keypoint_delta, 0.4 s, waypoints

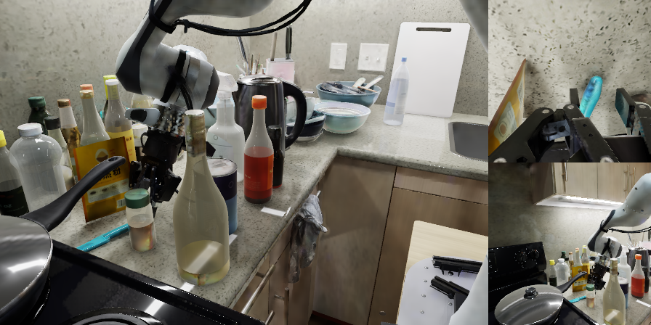R -210 391 633, -28 88 -39, 78 -3 -63, 42. Camera 422, 0 41 91, 100 0 0

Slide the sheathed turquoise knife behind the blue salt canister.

R489518480489497511493501501
